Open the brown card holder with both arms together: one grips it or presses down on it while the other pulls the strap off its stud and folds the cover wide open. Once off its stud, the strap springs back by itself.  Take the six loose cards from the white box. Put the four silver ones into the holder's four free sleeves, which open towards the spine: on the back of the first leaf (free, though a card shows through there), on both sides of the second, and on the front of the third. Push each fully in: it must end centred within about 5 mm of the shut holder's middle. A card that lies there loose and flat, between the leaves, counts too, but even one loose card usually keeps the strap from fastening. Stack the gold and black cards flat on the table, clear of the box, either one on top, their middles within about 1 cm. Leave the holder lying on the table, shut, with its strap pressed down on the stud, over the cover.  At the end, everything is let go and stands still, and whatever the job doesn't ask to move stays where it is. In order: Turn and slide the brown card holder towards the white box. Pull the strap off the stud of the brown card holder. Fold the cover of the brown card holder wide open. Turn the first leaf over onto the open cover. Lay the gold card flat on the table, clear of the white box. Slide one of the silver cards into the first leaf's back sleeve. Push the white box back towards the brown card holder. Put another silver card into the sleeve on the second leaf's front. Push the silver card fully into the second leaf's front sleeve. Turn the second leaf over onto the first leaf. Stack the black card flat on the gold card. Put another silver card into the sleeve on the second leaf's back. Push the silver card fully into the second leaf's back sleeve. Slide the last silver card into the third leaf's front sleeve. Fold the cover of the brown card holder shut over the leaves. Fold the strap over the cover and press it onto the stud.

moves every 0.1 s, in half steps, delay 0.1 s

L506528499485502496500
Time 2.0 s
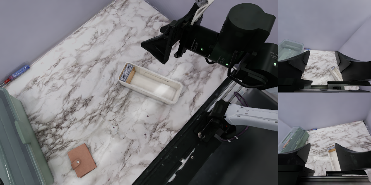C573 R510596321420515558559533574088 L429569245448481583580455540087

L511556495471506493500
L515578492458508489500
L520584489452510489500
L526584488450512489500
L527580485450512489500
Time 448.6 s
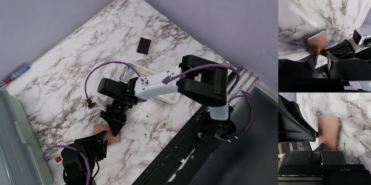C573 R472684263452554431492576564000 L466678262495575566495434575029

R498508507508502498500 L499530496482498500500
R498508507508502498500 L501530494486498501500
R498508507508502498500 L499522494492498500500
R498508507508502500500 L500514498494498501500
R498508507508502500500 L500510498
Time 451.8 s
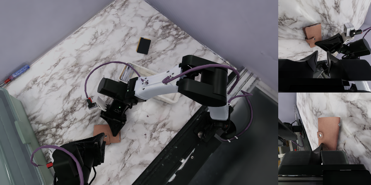C573 R472684263452554431492576564000 L467660257493579561495439579028

R498508507508502498500 L506460457495504497500
R498508507508502500500 L508486473495506497500
R498508507508502500500 L506492484497506497500
R498508507508502500500 L504486493503506497500
R498508507508502498500 L503482497506506499500
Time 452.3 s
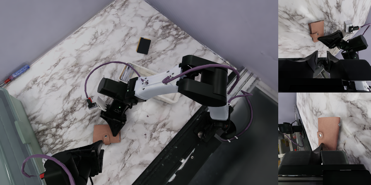C573 R472684263452554431492576564000 L467656251493582556494443582028

R498508507508502498500 L502480500506504499500
R498508507508502498500 L504480501506504499500
R498508507508502498500 L502482501506502499500
R498508507508502498500 L502488501
R498508507508502498500
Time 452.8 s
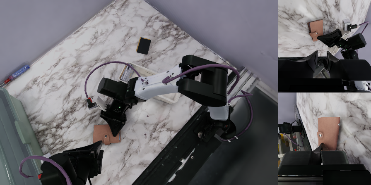C573 R472684263452554431492576564000 L467653250494581558495441581028

R498508507508502500500
R498508507508502498500
R498508507508502498500
R498508507508502498500
R498508507508502498500
R498508507508502498500
R498508507508502500500
R498508507508502500500
R498508507508502498500
R498508507508502498500
R498508507508502498500
R498508507508502500500
R498508507508502500500
R498508507508502498500
R498490507508502498500
R499472506508502498500
R498434519508502498500
R499398531
R506370550
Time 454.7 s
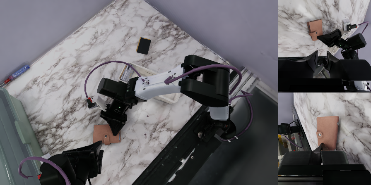C573 R473683264453559434496573568000 L467653250494581559495441581028

R513348563496498509500
R527348576494498510500
R539356577492494508500
R537390542487490505500
R529418509485488506500
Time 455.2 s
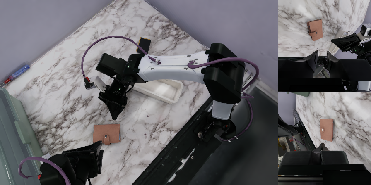C573 R474666279450563440499568573000 L467653250494581559495441581028

R522440482483488506500
R514444474483490508500
R505442476484490512500
R499440480485492514500
R497442480485492514500
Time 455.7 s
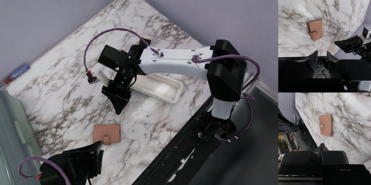C573 R478664281454564439501569572000 L467653250494581559495441581028

R494450485487494513500
R495466489490496511500
R498484492491496506500
R499498496
R498504499
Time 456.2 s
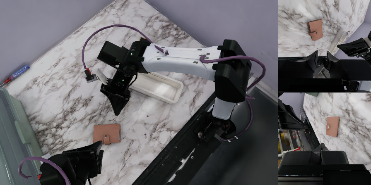C573 R477656279451557434493573568000 L467653250494581559495441581028

R499508502
R499510504
R499510504
R499510502
R499510502
R499510502
R499508502
R498508500
R498508500
R499508502
R499506502
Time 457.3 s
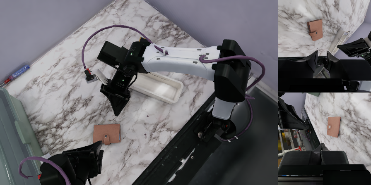C573 R477656279452556433493574567000 L467653251494581559495441581028

R499504502
hold
hold
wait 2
R500502502502502500540 L500502500500500500532
R500502502501502498540 L500502500500500500532
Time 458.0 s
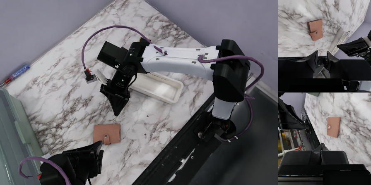C573 R477656279452556433493574567003 L467653251494581559495441581032

R502502500501502498540 L500502500500500500523
R502502500501500498523
R502500500500500498519
R502500500500502498511
hold
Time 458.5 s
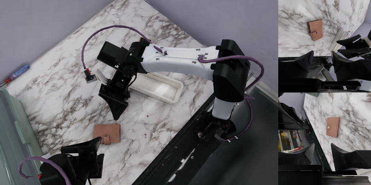C573 R477657279451557434493573568060 L467653251494581559495441581060

hold
hold
hold
hold
hold
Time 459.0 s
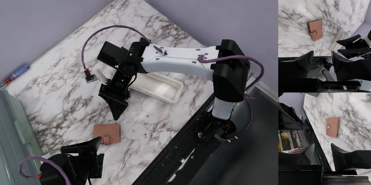C573 R477657279451557434493573568060 L467653251494581559495441581060

hold
hold
hold
hold
hold
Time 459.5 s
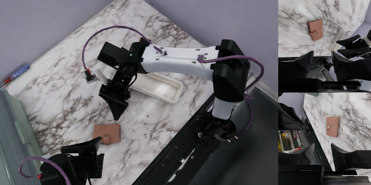C573 R477657279452557434494574567060 L467653251494581559495441581060

R500496500
hold
hold
hold
hold
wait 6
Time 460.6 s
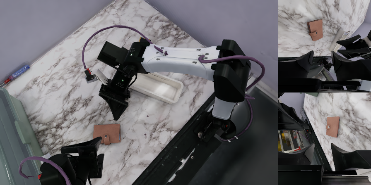C573 R477657279451557434494573568060 L467653251494581559495441581060

done
